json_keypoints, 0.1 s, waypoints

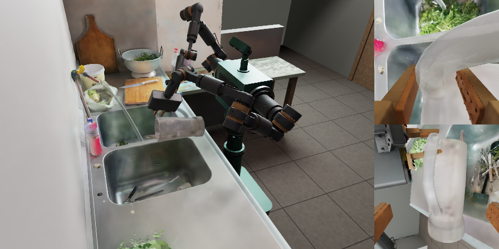R 408 3 584, 43 77 -47, 5 -54 -84, 72. L 520 98 538, 22 -44 -87, -96 8 -28, 27. Camera 787 1241 1271, -28 -77 -57, -94 34 0
{"right": {"points": [356.6, -89.6, 640.3, 405.8, 27.7, 622.3, 410.7, -22.2, 545.2]}, "left": {"points": [493.5, 151.0, 642.2, 497.6, 99.7, 531.3, 542.5, 96.0, 544.6]}}

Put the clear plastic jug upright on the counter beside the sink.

{"right": {"points": [355.4, -61.3, 617.0, 397.2, 59.5, 603.8, 404.3, 13.4, 524.6]}, "left": {"points": [495.0, 150.7, 644.5, 512.4, 98.1, 537.6, 531.5, 96.6, 543.3]}}
